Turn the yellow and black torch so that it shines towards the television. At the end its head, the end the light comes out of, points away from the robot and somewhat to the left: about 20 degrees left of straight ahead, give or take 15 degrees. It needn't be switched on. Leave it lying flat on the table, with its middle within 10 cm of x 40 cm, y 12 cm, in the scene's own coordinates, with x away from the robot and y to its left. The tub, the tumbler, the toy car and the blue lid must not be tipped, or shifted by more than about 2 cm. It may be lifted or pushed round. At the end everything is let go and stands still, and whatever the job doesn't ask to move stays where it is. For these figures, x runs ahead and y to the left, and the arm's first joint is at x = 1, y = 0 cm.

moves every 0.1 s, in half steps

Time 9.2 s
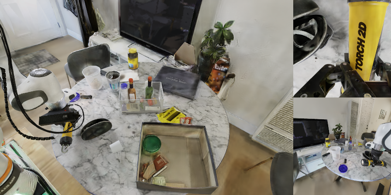C545 R399677370500600499402500482042e385510337

R519472573504552501490
R525484570502552500490
R527496571500552498490
R529508571500550498490
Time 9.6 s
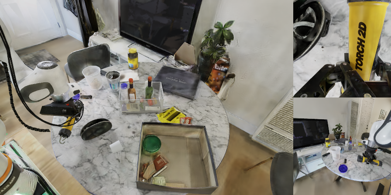C545 R401675380498600500400498508042e381510337

R525512554499536496490
R524522543499528496490
R520528534497524495490
R517528529499522496490
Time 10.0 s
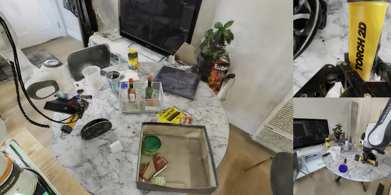C545 R403678386499600500402499522042e380514341

R515526522499516498490
R513524516500512498490
R509522513500508498490
R510520511500506498490
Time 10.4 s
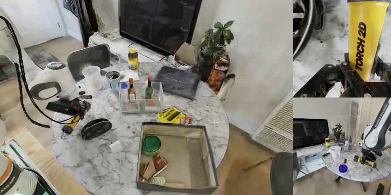C545 R404682387499600499404499526042e380517345

R512512509
R514512510
R514512510
R514508510503500495490
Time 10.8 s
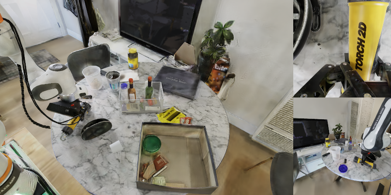C545 R403684387498600498404498527042e380519347

R516504508503500495490
R516502508503500495490
R516502508503500495490
R516502508503500495490
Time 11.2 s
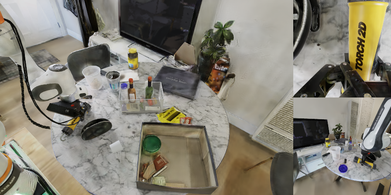C545 R403684387498600498404498528042e381519348

R516502508503500495490
R515500508
R511500505
R511500505
R511500505
